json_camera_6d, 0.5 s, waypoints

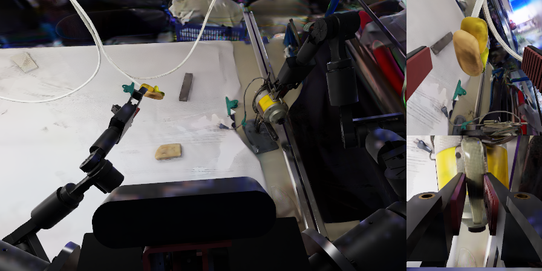R 302 -162 1043, -6 35 94, 98 -17 12, 17. L -228 -136 966, 18 -57 80, 44 -68 -58, 85. Camera 1054, -1 -63 -78
{"right": {"position": [0.302, -0.162, 1.043], "rotation": [-0.202, -0.922, 0.330, 0.978, -0.170, 0.122], "gripper": 0.017}, "left": {"position": [-0.228, -0.136, 0.966], "rotation": [-0.882, -0.454, -0.128, 0.437, -0.685, -0.583], "gripper": 0.085}}

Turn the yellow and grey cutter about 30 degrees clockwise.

{"right": {"position": [0.305, -0.165, 1.046], "rotation": [-0.112, -0.935, 0.336, 0.993, -0.097, 0.061], "gripper": 0.000}, "left": {"position": [-0.228, -0.136, 0.966], "rotation": [-0.882, -0.454, -0.129, 0.438, -0.684, -0.584], "gripper": 0.085}}
